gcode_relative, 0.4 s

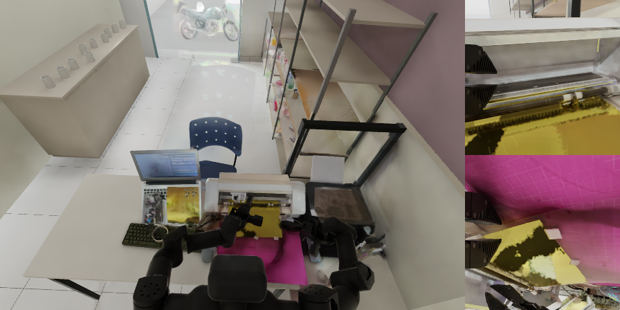R 491 -292 113, 39 79 -48, 6 50 87, 20. L 626 -104 175, 89 -32 -34, -31 12 -94, 14. Camera -83 18 1293, 69 0 -73, 3 -100 3

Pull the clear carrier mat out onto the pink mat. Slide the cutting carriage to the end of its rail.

T1 G91 G1 X0.2 Y0.8 Z-0.5 A0.0 B0.0 C0.0 S16.0
T2 G91 G1 X-0.2 Y-0.2 Z-0.3 A0.2 B-0.2 C0.0 S13.7
